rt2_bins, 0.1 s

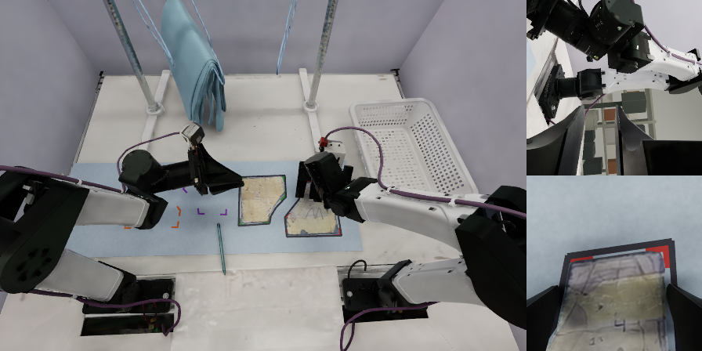R 281 -174 20, 64 -6 -77, -9 -100 1, 90. L 231 52 190, 21 -98 5, -7 4 100, 24. Camera -10 7 692, 44 -3 -90, -1 -100 3

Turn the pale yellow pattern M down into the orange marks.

0 128 128 128 128 128 128 0 128 128 128 128 128 128 188
